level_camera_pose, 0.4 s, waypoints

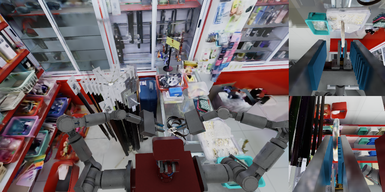R 203 834 400, -76 65 -4, 5 1 -100, 6. L 90 790 382, 77 64 4, -5 0 100, 29. Camera 1311, -2 77 64, 100 3 0
R551709350424565496505501400006 L523697346577564504495500600029

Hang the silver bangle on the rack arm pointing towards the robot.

R546704346424565497505501400000 L523697346577564504495500600028
